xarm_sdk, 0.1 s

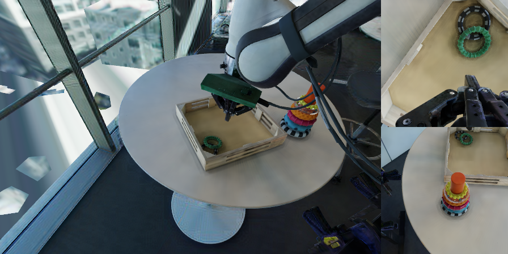R 613 195 121, 3 1 -100, 86 51 4, 0. Camera 271 523 549, 60 -34 -72, -48 -88 1
arm.set_servo_cartesian([612.7, 195.1, 121.2, 177.9, 0.4, 120.8])
arm.set_gripper_position(0)

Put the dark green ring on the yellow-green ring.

arm.set_servo_cartesian([617.7, 201.3, 108.8, 179.0, 0.4, 118.1])
arm.set_gripper_position(246)
